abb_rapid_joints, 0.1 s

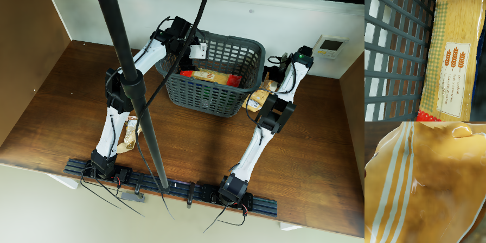R joints -20 148 150 -73 -24 -12, 552 -379 131, 43 28 -86, 2 -95 -30, 118. L joints -24 131 133 -53 20 65, 520 -35 240, 42 -55 -72, -89 -9 -45, 100. Camera -222 -116 963, 49 10 -86, 20 -98 0
T_ROB_R: MoveAbsJ [-19.9,148.4,150.5,-73.1,-24.4,-12.1], vmax, fine, tool0;
T_ROB_R: g_MoveTo 118.1;
T_ROB_L: MoveAbsJ [-24.1,130.8,133.1,-52.7,19.6,64.5], vmax, fine, tool0;
T_ROB_L: g_MoveTo 99.6;

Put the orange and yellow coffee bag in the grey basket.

T_ROB_R: MoveAbsJ [-18.9,149.6,147.2,-69.7,-23.0,-9.9], vmax, fine, tool0;
T_ROB_R: g_MoveTo 118.9;
T_ROB_L: MoveAbsJ [-21.8,119.0,126.5,-56.9,20.0,44.2], vmax, fine, tool0;
T_ROB_L: g_MoveTo 99.8;
